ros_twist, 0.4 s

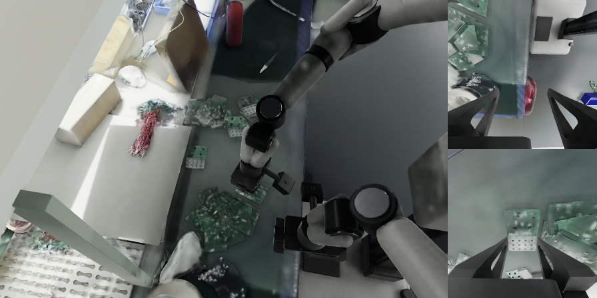R 428 16 39, 0 0 -100, 34 94 0, 53. L 295 192 140, -3 2 -100, -100 -4 3, 89. Camera 435 379 821, 9 -50 -86, -98 -18 0

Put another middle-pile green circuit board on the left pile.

right_twist: {linear: {x: 0.000, y: 0.004, z: -0.018}, angular: {x: 0.00, y: 0.00, z: 0.00}}
right_gripper: {position: 0.040}
left_twist: {linear: {x: 0.000, y: 0.000, z: 0.000}, angular: {x: 0.00, y: 0.00, z: 0.00}}
left_gripper: {position: 0.089}
